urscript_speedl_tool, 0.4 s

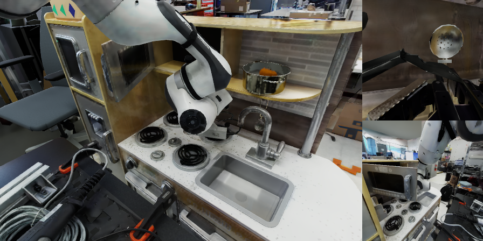R 113 379 734, 29 30 91, -95 0 30, 12. Camera 509, -3 54 84, 100 5 0

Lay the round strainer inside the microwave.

speedl(in_tool([-0.018, -0.001, -0.003, 0.00, 0.00, 0.00]), a=5)
rq_move(255)
